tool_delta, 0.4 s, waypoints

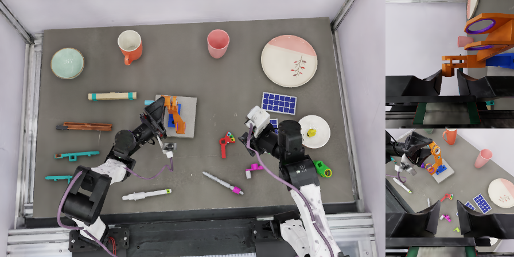R 156 1193 307, -64 50 59, 68 0 74, 43. L -99 1269 423, 75 0 66, 0 100 -1, 39. Camera 1441, 0 97 26, 100 0 0

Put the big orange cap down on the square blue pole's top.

R500500500500500500501 L501496473502500501499
